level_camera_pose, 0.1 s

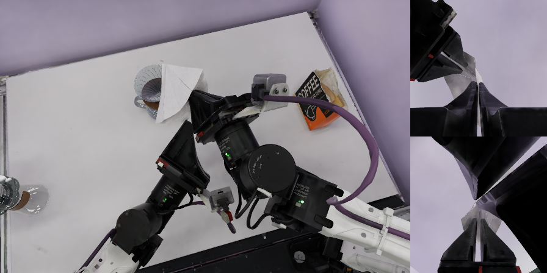R -16 407 216, -41 -7 91, -76 -52 -39, 5. L -31 460 172, 56 -30 77, 3 94 34, 1. Camera 781, 0 95 32, 100 0 0
R496602304459493591424448461005 L492615293556470577503594534001

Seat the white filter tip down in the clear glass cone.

R495600306457492590425448459004 L492615293556470578503594534000
